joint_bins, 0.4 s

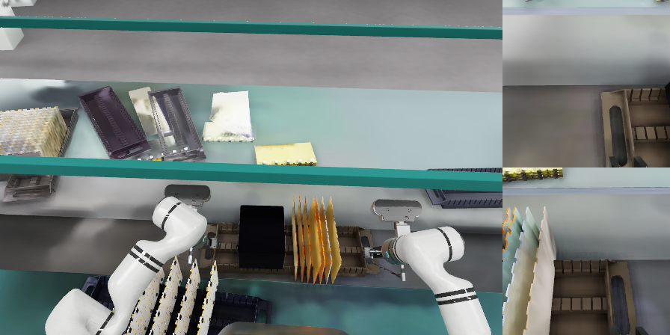R joints 32 107 -83 -84 -157 -83 191, 473 -274 81, 48 2 -88, 2 -100 -1, 23. L joints -49 -113 92 76 161 89 -212, 473 162 85, 41 0 -91, 0 -100 0, 23. Camera -26 17 884, 70 3 -71, 5 -100 0

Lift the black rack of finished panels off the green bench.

141 126 129 146 129 123 130 87 112 136 141 105 110 124 117 88
